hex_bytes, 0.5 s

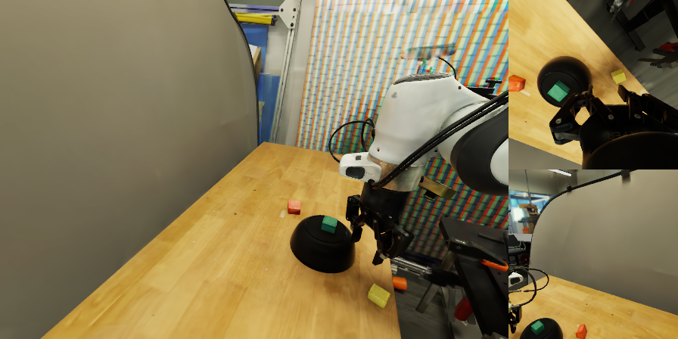R 250 367 362, 0 100 -1, 33 -1 -94, 57. Camera 463, 1 45 89, 100 -3 0

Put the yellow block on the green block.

8059928EA80A7FE4F242C
